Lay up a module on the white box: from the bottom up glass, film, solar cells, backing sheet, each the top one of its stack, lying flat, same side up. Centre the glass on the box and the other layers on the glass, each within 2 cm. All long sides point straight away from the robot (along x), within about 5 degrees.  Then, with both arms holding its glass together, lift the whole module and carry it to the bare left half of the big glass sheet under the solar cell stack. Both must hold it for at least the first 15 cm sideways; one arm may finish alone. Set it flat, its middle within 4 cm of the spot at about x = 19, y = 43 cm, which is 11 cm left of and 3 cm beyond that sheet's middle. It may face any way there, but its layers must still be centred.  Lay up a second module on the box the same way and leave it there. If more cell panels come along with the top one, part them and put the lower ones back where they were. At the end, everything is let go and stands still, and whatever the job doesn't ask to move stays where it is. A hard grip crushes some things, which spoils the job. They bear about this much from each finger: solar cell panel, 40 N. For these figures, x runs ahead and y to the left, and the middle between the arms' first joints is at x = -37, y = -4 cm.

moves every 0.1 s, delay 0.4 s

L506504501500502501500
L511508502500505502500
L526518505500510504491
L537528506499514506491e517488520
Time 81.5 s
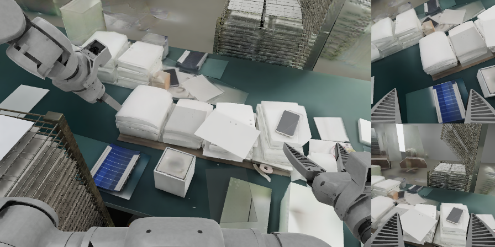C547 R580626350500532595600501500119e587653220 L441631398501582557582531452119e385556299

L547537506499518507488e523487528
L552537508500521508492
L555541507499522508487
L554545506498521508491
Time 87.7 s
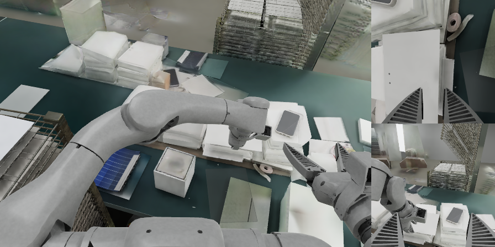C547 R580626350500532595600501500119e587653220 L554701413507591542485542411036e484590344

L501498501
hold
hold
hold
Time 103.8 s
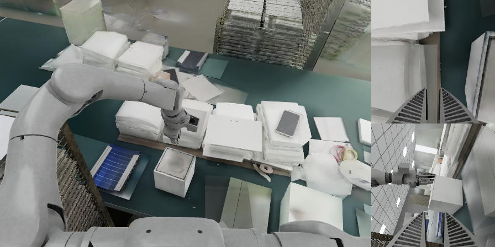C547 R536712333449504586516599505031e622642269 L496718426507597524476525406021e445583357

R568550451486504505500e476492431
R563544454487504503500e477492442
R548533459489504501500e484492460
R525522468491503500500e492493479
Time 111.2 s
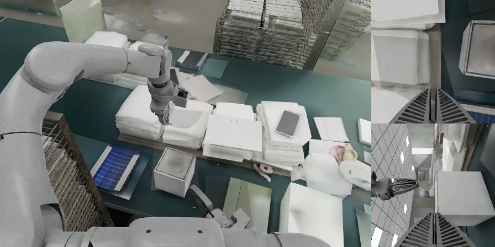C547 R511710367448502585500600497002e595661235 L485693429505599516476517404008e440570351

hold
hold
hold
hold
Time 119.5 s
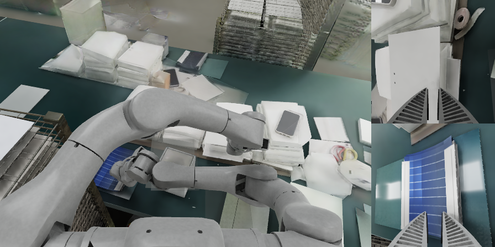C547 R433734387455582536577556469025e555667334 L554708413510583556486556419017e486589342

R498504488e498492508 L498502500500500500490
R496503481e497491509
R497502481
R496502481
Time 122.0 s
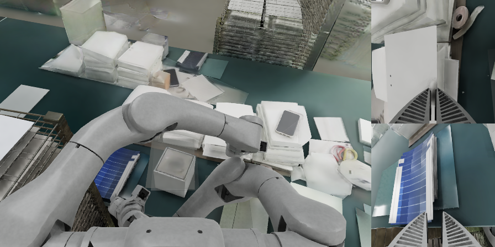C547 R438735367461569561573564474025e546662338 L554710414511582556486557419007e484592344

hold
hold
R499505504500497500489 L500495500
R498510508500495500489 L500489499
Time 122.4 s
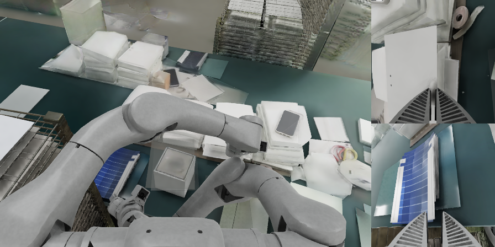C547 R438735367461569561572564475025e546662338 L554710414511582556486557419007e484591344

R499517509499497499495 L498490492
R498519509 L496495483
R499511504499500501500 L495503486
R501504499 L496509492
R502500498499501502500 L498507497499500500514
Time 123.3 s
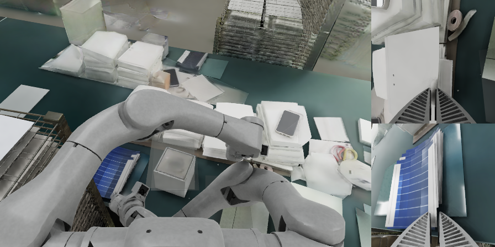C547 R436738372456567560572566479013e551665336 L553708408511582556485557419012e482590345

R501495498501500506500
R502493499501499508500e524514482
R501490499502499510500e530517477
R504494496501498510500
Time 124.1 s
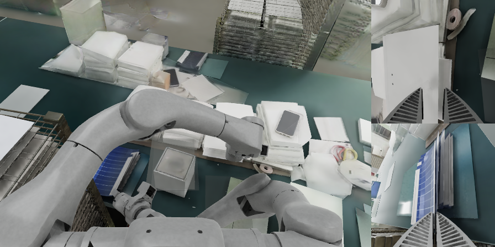C547 R435730372441552562556582486002e565671328 L553708409510582556485557419036e483590344

R505483499499493503500
R503492499499496502500
R501499501
R501502500
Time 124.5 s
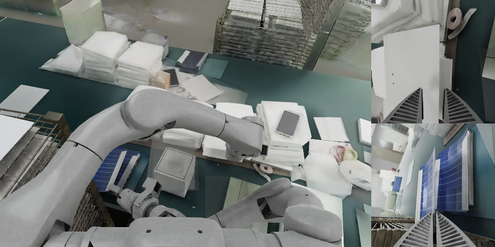C547 R434718371428541556545589494002e577670325 L553708409510582556486557419036e484589344

hold
hold
hold
hold
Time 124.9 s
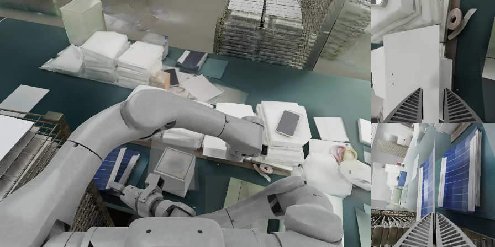C547 R435716371425539553544590495002e582668325 L553708409510582556486557419036e484589344

hold
hold
Re501508488
Re503516475
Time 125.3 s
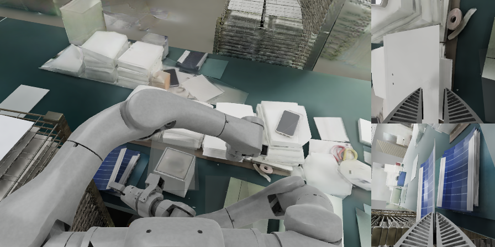C547 R435716371425540553544590495002e582668325 L553708409510582556486557419036e484589344

R501505496e503520467
R502506497e501520465
R502504499e500520462
R503504500e498521458
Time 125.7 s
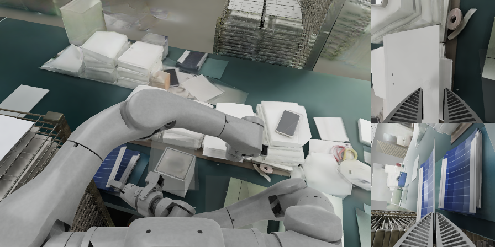C547 R435715372425539553543590495002e582669323 L553708409510582556486557419036e484589344

R505505501e496520455
R506507501e494519454
R506507501e491518454
R506506501e490515457
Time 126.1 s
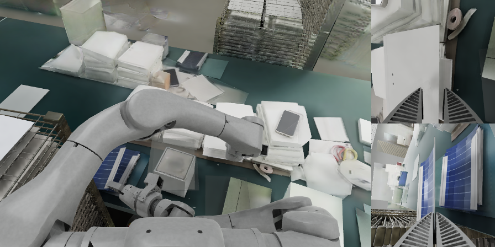C547 R434715371424539552542590494002e582676312 L553708409510582556486557419036e484589344

R506506502
R507505503
R506501507
R505500506
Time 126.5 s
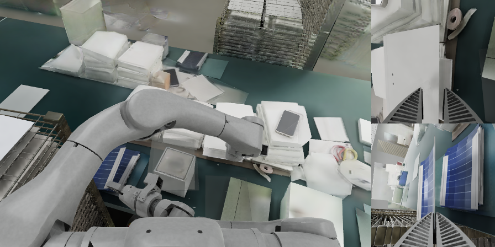C547 R433715371424539552542590494002e580681300 L553708409510582556486557419036e484589344

R503500504
R502500503
R501499502
R501499502
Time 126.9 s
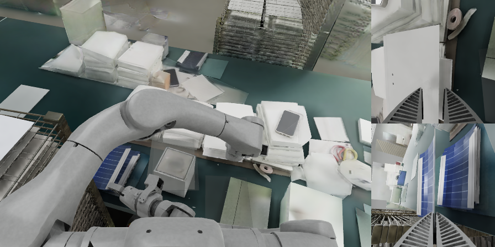C547 R434716370425540552543590494002e579683295 L553708409510582556486557419036e484589344

hold
hold
hold
hold
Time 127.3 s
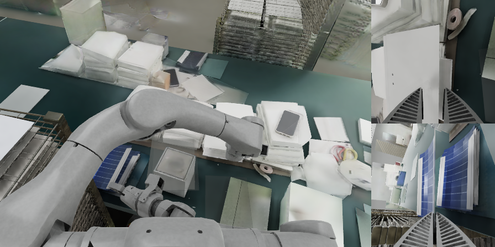C547 R435716371425540553544590494002e579683293 L553708409510582556486557419036e484590344

L501506500
L501511501
L502510504
L503506508
L503502506501501499485
L502501502501501499485
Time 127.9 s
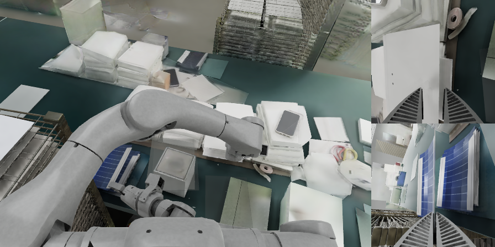C547 R435716371425540553544590494002e579683293 L553710409510582556486557419036e484590344

L501501501500500500480
L501501501500500500487
hold
hold
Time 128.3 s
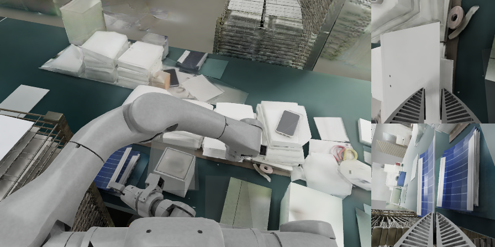C547 R435716371425540553544590494002e579683293 L554711411511582556486557419024e485592344

L500494501
L500489501
L500475501500500500504
L498467501
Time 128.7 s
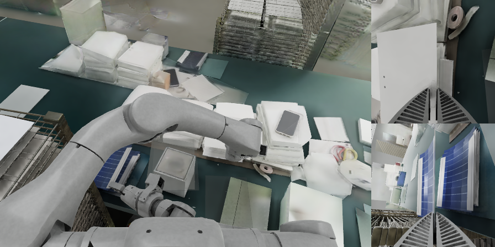C547 R435716371425540553544590494002e579683293 L554712411511582556486557419011e485591344

R503494503499501499500 L497461507
R506488507498501499500 L496460511
R514474515496501498500 L497460518
R521466519493501497500 L498462522
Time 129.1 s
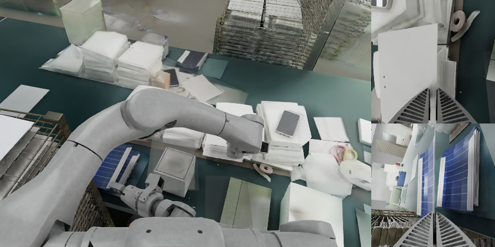C547 R435716371425540553544590494002e579683294 L555704411512582556485557419011e484587343

R529458518493501499500 L500471518
R536458514494500501500 L500479513
R546466505496498504500 L500490506
R552474498497497506500 L501495503
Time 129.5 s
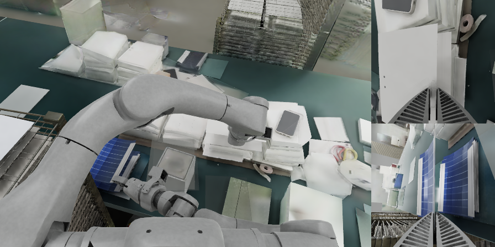C547 R440709376427545552546588489002e582681297 L554692415511583555485556418011e482579341

R558490489498496506500 L501498501
R560499484499494507500 L500498501
R562510480499493506500 L500498501
R564516479500493505500 L500498501
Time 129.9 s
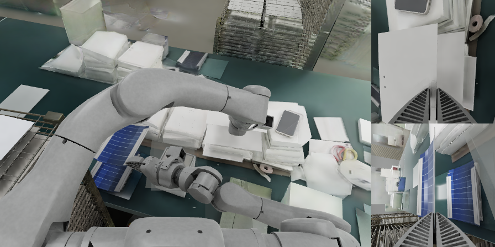C547 R458690382424543548541590484002e599669300 L554685419511582556486557419011e482575340

R565522482501492503500
R564524486501490501500
R560523496500489496500
R556535490496488492500
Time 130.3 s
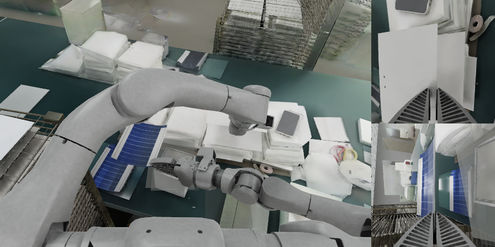C547 R478687376415533542532594490002e618650292 L554685419511582556486557419011e483575339

R539524498497492492500e496511502
R522509507499495494500e494517504
R509508499498498498500
R502501502
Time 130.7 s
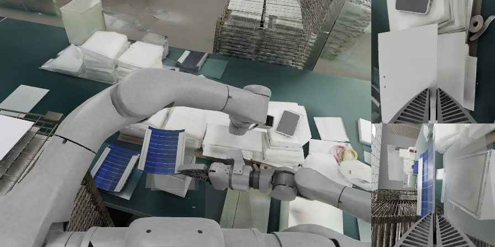C547 R505696372410535527536593498002e624637287 L554685419511582556486557419011e483575339

R500499502
R501500502
R501500502
R501499502
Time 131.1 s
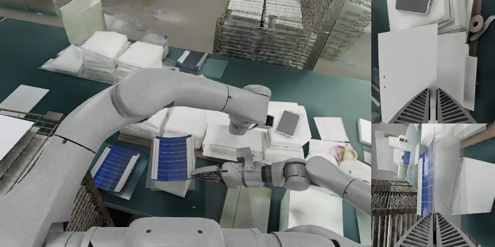C547 R510698373411540523540591499002e623640288 L554685419511582556486557419011e483575339

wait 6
R500506500500500497500
R500511499500500493500
R498512498500499492500
R498510498500499493500e495514498
R497505498499500497507e493519495
R495507491497500501507
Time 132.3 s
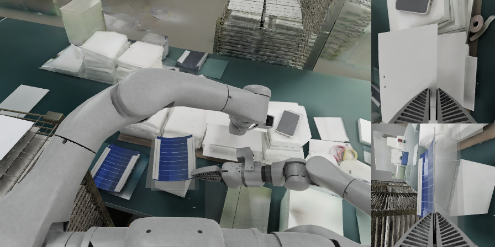C547 R511701374414545523546589499002e623641288 L554685419511582556486557419011e483575339

R497505494498500501511
R499503497500500500509
R499503498500499500511e491519495
R499503498500499500508e489524494
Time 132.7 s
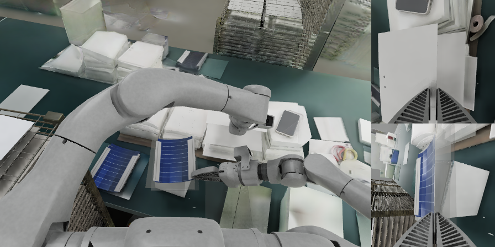C547 R511704374416550523551586499005e622644287 L554685419511582556486557419011e483575339

R498505494
R499504495
R505500497
R510497496
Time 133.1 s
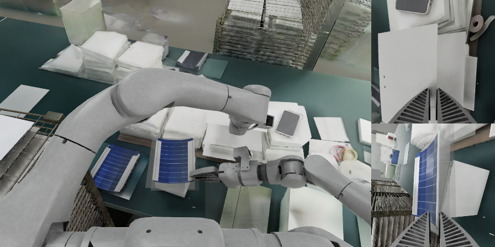C547 R511704375416549524551586500017e620647286 L554685419511582556486557419011e483575339

R517493493e501498490
R521490490e500501486
R516496486497500501500
R511498488497500501500
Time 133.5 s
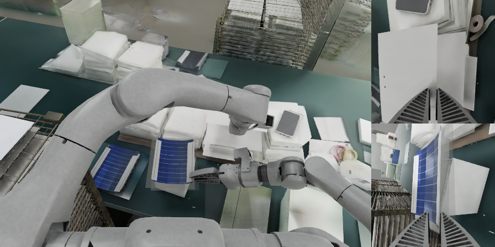C547 R512704374416549523550586500019e620649284 L554685419511582556486557419011e483575339

R505498492e497507494
R500499495e495509497
R497497497
R498496499
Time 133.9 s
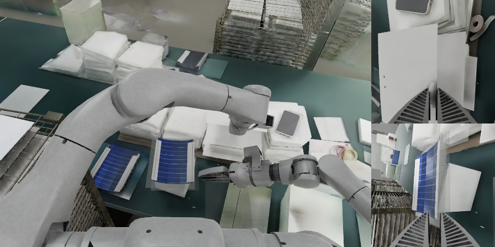C547 R520700372417550524551586500019e620649281 L554685419511582556486557419011e483575339

R498497499
R498497498
R499498499
hold
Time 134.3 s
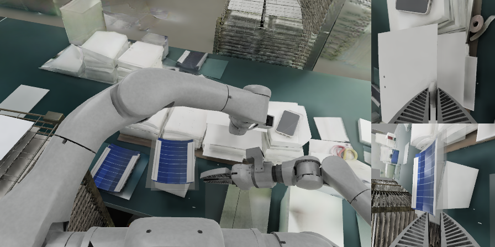C547 R520700371417550523551586499019e619650280 L554685419511582556486557419011e483575339

hold
hold
R501499500501503502500 L496501501500504501500
R502498501503506505500 L491502502499507501500
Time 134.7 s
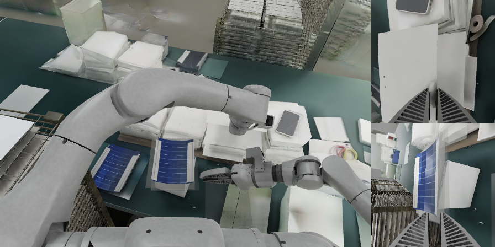C547 R520700371416550523551586499019e619651278 L554685419511582556486557419011e481574340

R505503494505513509500 L478502501498515502500
R509502490506520513500 L468503501498522502500
R509509470502528513500 L456500494497525502500
R510511460501533512500 L450498487496527502500
R507518461502531512495e407489391 L447496483496527502500
R505523469503529512495 L447495479496526501500
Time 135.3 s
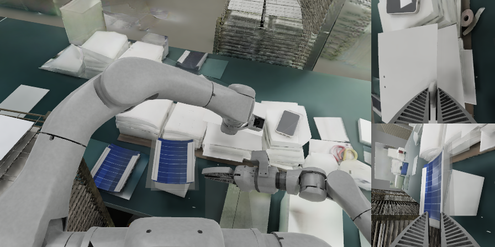C547 R522696372416539538542591500019e613655265 L548687420517583552470555422011e472570342

R502524489505523515495 L449496477497525501500
R501526505508518517500 L450496476497524501500
R501523512507511512500 L450497476497524501500
R500515513505506508500 L449499477497524501500
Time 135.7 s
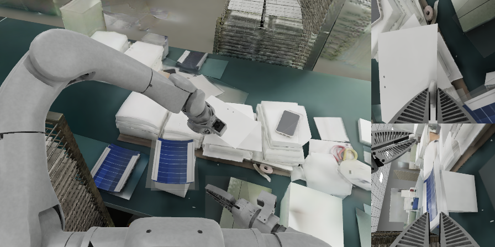C547 R524702359433523570524597491016e585659225 L526688415531587539439549438011e447559344

R500507509503503503500 L449501479497524501500
R500503504 L449504479497524501500
L452506481497523501500
R497501499 L455509482497522501500
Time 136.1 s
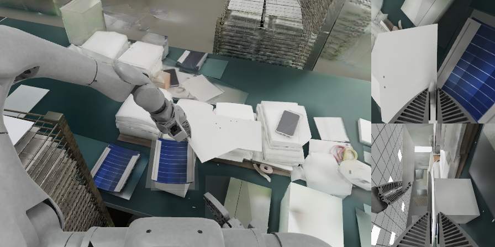C547 R524711359447502585499600497013e564661219 L500689404539590520417544466011e425557340

R497501499 L469509487497515500500
R498501500 L481507491497509500500
L494503495499504500500
L500502497
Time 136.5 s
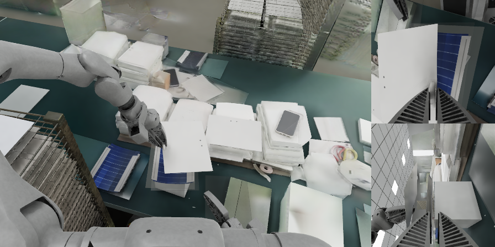C547 R524711361449501586498600498013e563663220 L482691398540591506409541492011e416560340

L502501499
L502500501
L502500501
hold
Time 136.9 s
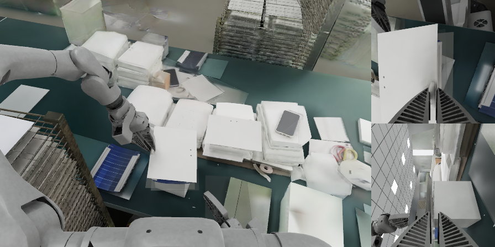C547 R524711360448501586499600498013e562663220 L474693395540592498408540502011e414564341

hold
hold
hold
L501505501
L502509503
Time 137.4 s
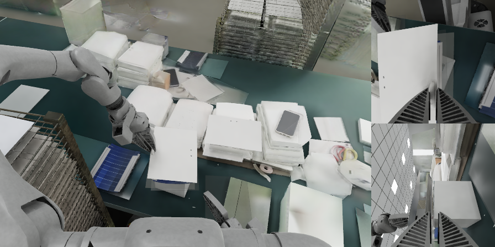C547 R524711360448501586499600498013e562663221 L474693395540592499408540502011e414564342

L500518504
L500524504
L500521502
L500515500
L500508500500501500514
L500503500500501500511
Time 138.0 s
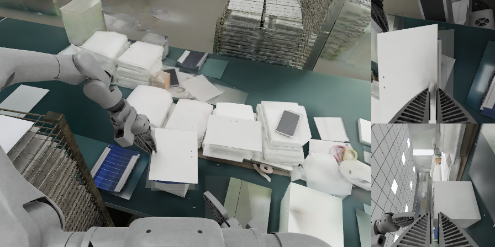C547 R524711360448501586499600498013e563663221 L475698396540592499408540502011e414566343

L500501500499500500507
hold
L501500498
hold
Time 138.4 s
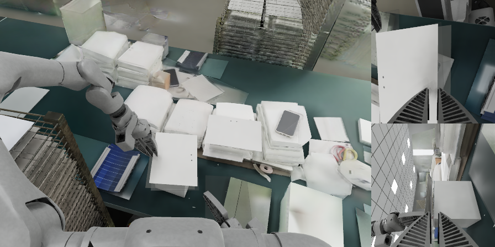C547 R523711360448501586499600498013e563663221 L475703397540592499409540502018e415569345

L495498499
L488496500
L486487501
L487479503
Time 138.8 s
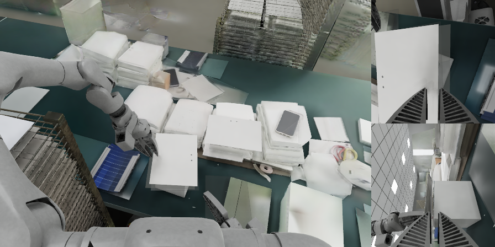C547 R523711360448501586499600498013e563663221 L475703397540592498408540502021e415569345

L490474503
L492472502
L495479500502503502500
L497488497503507504500
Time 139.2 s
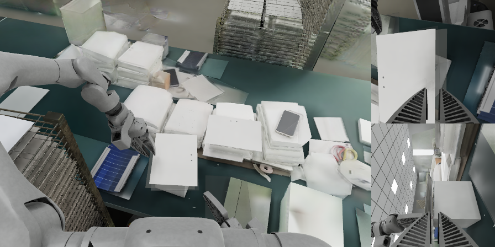C547 R523711360448501586499600498013e563663221 L471699396541591497409541502021e414568344

L499494488505513509500
L501495482507517513500
L504487480511520517500
L505480479514522519500
